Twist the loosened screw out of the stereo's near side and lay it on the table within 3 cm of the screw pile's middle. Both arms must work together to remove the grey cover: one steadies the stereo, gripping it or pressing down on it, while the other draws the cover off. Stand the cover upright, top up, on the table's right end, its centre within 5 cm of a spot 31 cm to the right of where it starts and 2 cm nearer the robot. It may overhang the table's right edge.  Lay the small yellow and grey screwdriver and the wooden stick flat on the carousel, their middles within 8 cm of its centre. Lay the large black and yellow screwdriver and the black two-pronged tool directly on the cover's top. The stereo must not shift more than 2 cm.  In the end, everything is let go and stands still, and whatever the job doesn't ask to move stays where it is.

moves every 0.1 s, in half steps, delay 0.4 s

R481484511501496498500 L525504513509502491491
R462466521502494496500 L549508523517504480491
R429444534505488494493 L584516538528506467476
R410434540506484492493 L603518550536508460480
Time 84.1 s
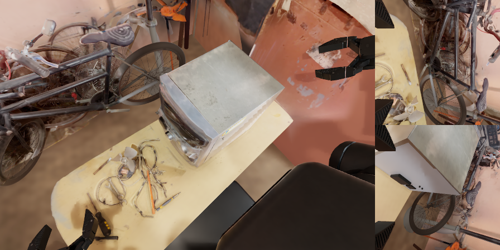C565 R608620364424558530538501593108e653611265 L417652248469556577593501537108e495640147

R388442535508476488460 L616522554538510452469e574490504
R378456528509474487463 L617522553538508452477e562482493
R374470519508472484460 L617522544532508451471
R370476513508472484460 L623516545531512448480
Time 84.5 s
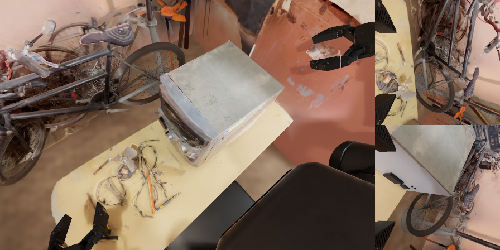C565 R599613369425560527533499594106e654606274 L430654254481547586593480531093e504641150

R370484495508472484460 L623500545527512451477e525480481
R373488480508472484460 L627502537520514447485e518478478
R376494457508472484460 L632492531513518448483
R383500443507474486472 L629484529510518449489
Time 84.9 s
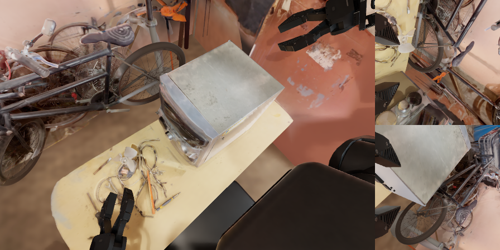C565 R574604375427566518515490598061e652596293 L454656265501525597580442514059e518639151

R387502431507476486487 L626472526508518448489e511486488
R390504429507476486500 L628472522504520448493e506488488
R391504427510474485500 L630472519501522449491
R393506428508476484500 L629468520503522450494
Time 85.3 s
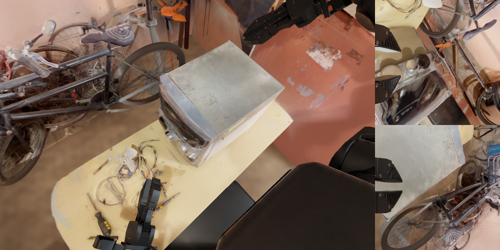C565 R548602370432572508495484599007e646583308 L480654273517507598554416497038e523635149

R391506427507476486500 L624468520503522450492e504496500
R394506430507476486500 L625468519503522450494e500500500
R396508431507476486500 L600478515501518462494
R396506431507476486500 L577482512501512471500
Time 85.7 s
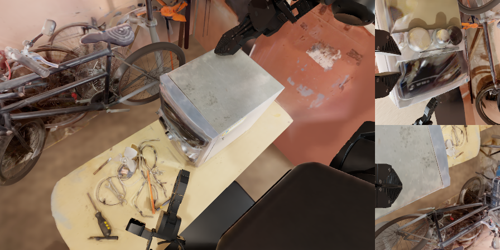C565 R525602355438578501477480595000e637567318 L506648278531494595517402488027e526633148

R416506444506482488500 L537490507501506485500e483504494
R435504460505486491500 L513498502e463508484
R467502481502492496500 L503504499
R490502493
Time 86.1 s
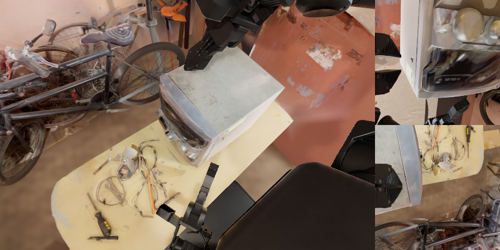C565 R503603341446584495459478588000e620548325 L528642281540481590485402486020e527633149

hold
hold
hold
L504498509491500513500
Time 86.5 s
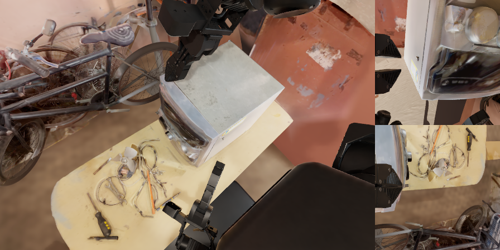C565 R492603334451587493450478584000e606540327 L531641282540479589480403486019e524634147

L507498517480502526500
L507484526474502538500e476506494
L511482532467504548500e468518506
L515474532467506551500
L514470534470506550500
L512472538469504547500e481554596
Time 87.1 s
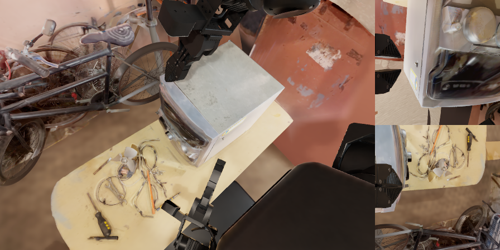C565 R492604334451587493450478584000e606540327 L532643285543496590494400499019e524634148

L512470542472504546500e467560622
L518482540480506535500
L517492542489504521500
L511508530495502511500e456520547
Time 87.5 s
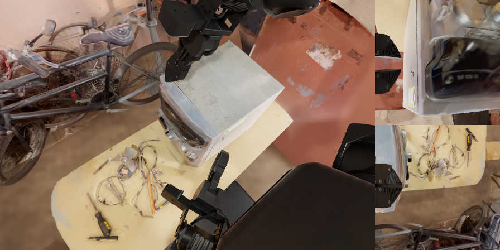C565 R492604333451587493450478584000e606540327 L534643291539539583531409527019e521640157

L511506523e457514523
L504508509502502501481
L503500504500500500481
L499498502500500500489
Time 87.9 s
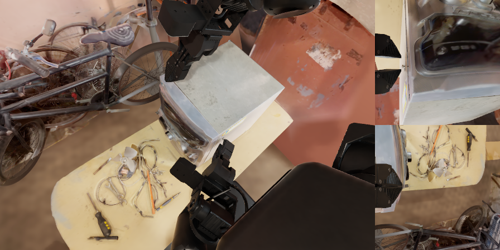C565 R492604333451587493450478584000e606541327 L536641298530558576551423539019e515648175

hold
hold
hold
hold
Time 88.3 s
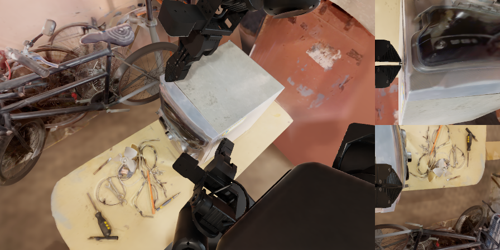C565 R492604333451587493450478584000e606541327 L537642300530558575552424539005e510650177

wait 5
L499498502512500486496
L502498501522498471496
L500498500532498455496
L500496500539500446496e445482418
L498498499538500443496e448484440
L501498498539500446497
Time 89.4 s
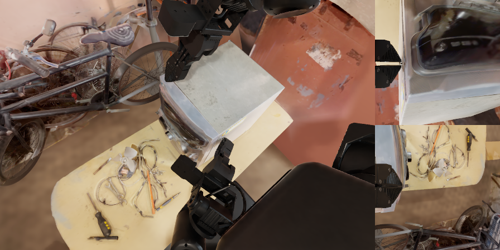C565 R492604334451587493450478584000e606541327 L537642301534552578547418534005e508649173

L501498498540498444497
L498498499538500443497
L498498499538500443497e494514538
L500498500540500444497e492520556
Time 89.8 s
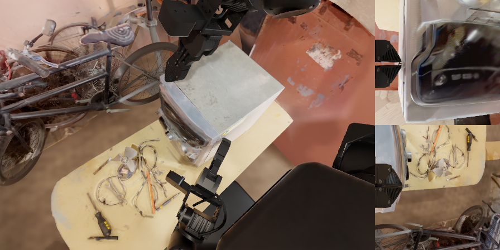C565 R492604334451587493450478584000e606541327 L538641301547512588511401507005e501646160

L500498500541500447497
L500498500538500447496
L504500496527502460496
L508500493518502473496e493508548
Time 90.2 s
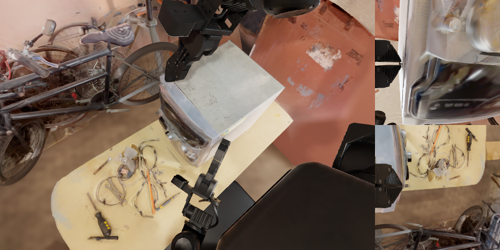C565 R492604334451587493450478584000e606541327 L537640300542466584470407478005e502647164

L505500494509500487497e486504524
L507500495
L504500496
L504500496
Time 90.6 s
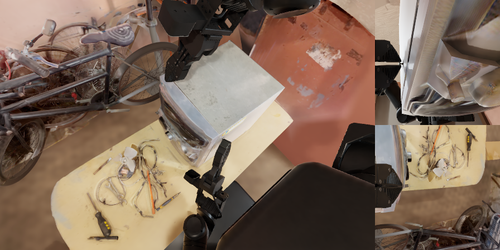C565 R492604334451587493450478584000e606541327 L538640300525436573443430458005e504651177

L504500496
L504500496
L504500496
L504500496
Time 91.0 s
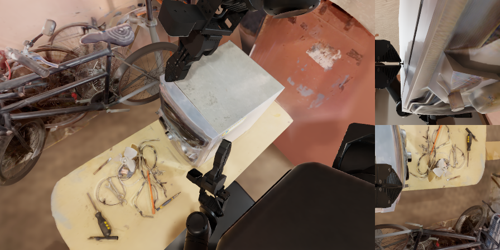C565 R492604334451587493450478584000e606541327 L538640300522433571440433456005e503651180

L506500492
L508500488
L509500487
L500500500500500500496
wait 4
L501500498500500500514
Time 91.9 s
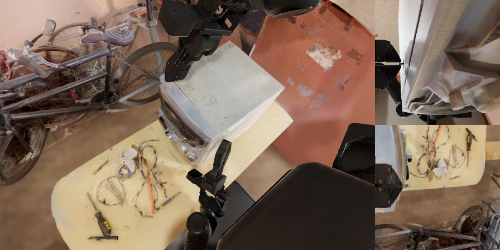C565 R492604334451587493450478584000e606541327 L538640300522434571441433456004e503651180

L501500498500500500512
L501500498500500500509
hold
hold
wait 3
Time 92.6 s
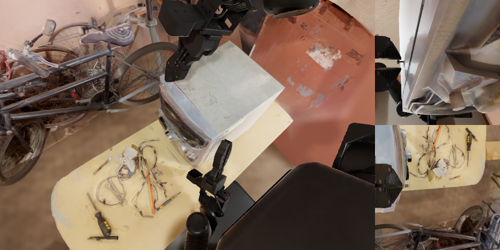C565 R492604334451587493450478584000e606541327 L538640300522434571441433456014e503651180

hold
L499500502491500513500
L501502503480500526500
L496500500471500539500
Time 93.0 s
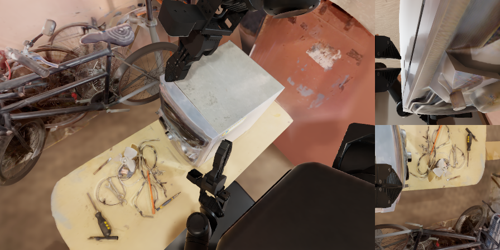C565 R492604334451587493450478584000e606541327 L538640299522434571441433456015e503651179

L496496498467502548500e449484429
L492492498466500550500e449480436
L499488497466500550500
L499488497466500550500
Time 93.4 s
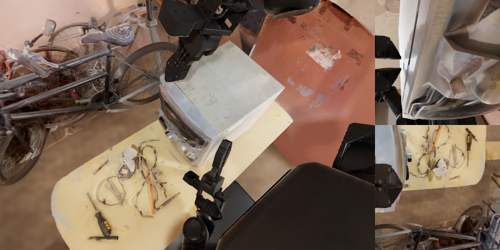C565 R492604334451587493450478584000e606541327 L539641300532446578451420465015e500650173

L494488499466500550500
L494486499473500540500
L496484500482500531500e504504506
L497492501491500518485e508504506
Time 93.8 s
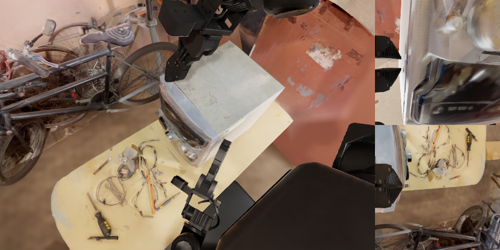C565 R492604334451587493450478584000e606541327 L539643300546485588486401491015e492647161

L498490504499500502485
L499502502498500499491
hold
hold
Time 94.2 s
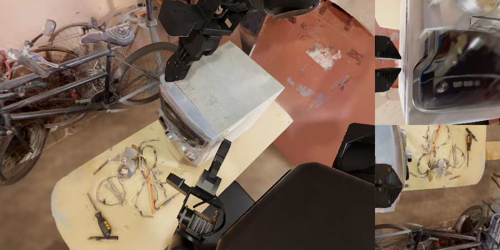C565 R492604334451587493450478584000e606541327 L538642300546515587513401510012e490646160

hold
hold
hold
L500498500512500486500
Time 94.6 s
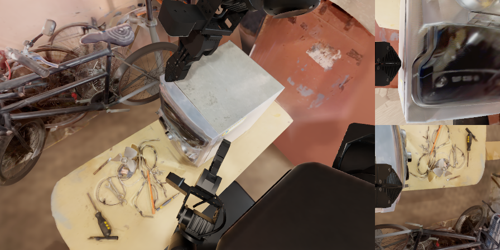C565 R492604334451587493450478584000e606541327 L538641300546516587514402511000e490646160

L500496500522500471500
L499512497528498458500
L498510499534498450500
L500516500533500447500
L503512499536502447500
L502512501535502448500
L504512502534502450500
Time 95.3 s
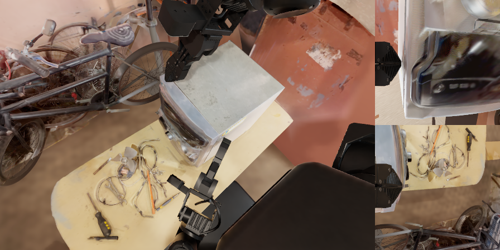C565 R492604334451587493450478584000e606541327 L537639300546486588488401490000e492646161

L508510497525500463500
L514512494516502477500
L510506494507502490500e494504524
L506504501e487502509
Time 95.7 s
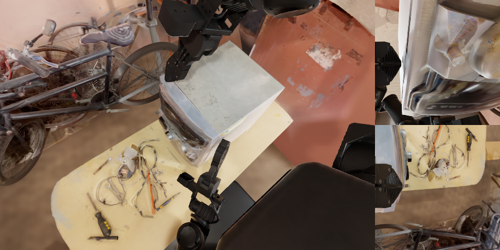C565 R492604334451587493450478584000e606541327 L537639300532445577451421464000e498650171

hold
hold
hold
hold
